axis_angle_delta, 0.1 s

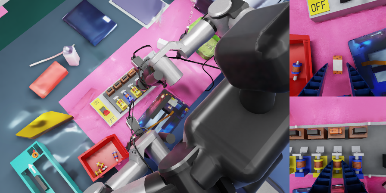R 373 -14 68, 36 7 -93, -6 -99 -9, 18. L 223 191 25, 39 1 -92, -21 -97 -10, 42. Camera 62 298 1150, 23 -24 -94, -73 -69 0

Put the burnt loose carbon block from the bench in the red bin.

right rotation: -0.23 0.13 0.96 0.1; gripper: 0.0
left position: 0.0 0.0 -0.7; rotation: -0.20 0.88 0.43 0.3; gripper: 4.2
